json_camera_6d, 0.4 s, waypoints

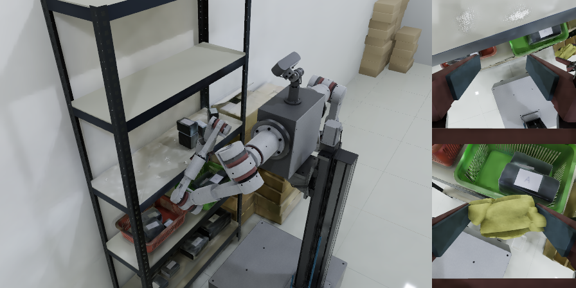R 105 176 2173, -53 63 58, 22 -55 80, 77. L -76 95 1871, -20 61 77, 81 -34 47, 61. Camera 1145, 0 -83 -56
{"right": {"position": [0.105, 0.176, 2.173], "rotation": [-0.821, -0.552, -0.150, 0.224, -0.551, 0.804], "gripper": 0.077}, "left": {"position": [-0.076, 0.095, 1.871], "rotation": [-0.551, -0.719, 0.424, 0.811, -0.342, 0.474], "gripper": 0.061}}

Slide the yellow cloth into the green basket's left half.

{"right": {"position": [0.137, 0.160, 2.171], "rotation": [-0.826, -0.535, -0.175, 0.189, -0.556, 0.809], "gripper": 0.078}, "left": {"position": [-0.093, 0.207, 1.882], "rotation": [-0.575, -0.696, 0.429, 0.793, -0.347, 0.500], "gripper": 0.048}}
